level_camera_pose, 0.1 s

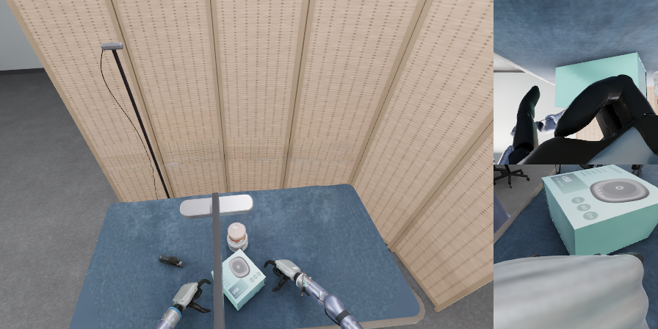R 79 1166 442, -82 51 -25, -29 0 96, 97, tips -16 71 140, -22 153 145, -31 82 98, -43 82 79, -60 84 69. L -189 1163 365, 86 51 8, -10 1 99, 96, tips 1 65 145, 7 147 154, 20 80 97, 33 81 78, 48 86 68. Camera 1221, -2 71 71, 100 2 0
R520792361418551475471500596097t500500500i500500500m500500500r500500500l500500500 L453791341586551508490501599096t500500500i500500500m500500500r500500500l500500500

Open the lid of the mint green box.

R520791359417550474470500595103 L453792340586551508490500599103t500501500i500499500
